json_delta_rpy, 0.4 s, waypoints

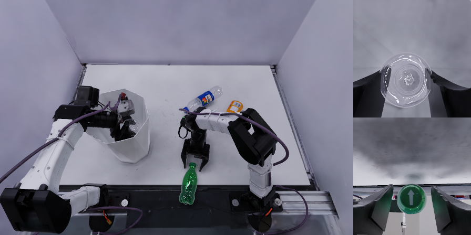R 143 -60 20, -43 8 -90, -22 -98 2, 62. L 235 171 203, 20 -82 -54, -96 -27 5, 56. Camera -110 10 854, 51 0 -86, 0 -100 0

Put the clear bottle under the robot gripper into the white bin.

{"right": {"position": {"x": 0.8, "y": 0.1, "z": 2.1}, "rotation": {"roll": 0.2, "pitch": 0.0, "yaw": 0.0}, "grip": 0.62}, "left": {"position": {"x": -0.7, "y": -0.6, "z": -0.4}, "rotation": {"roll": -0.3, "pitch": 0.0, "yaw": -0.3}, "grip": 0.57}}
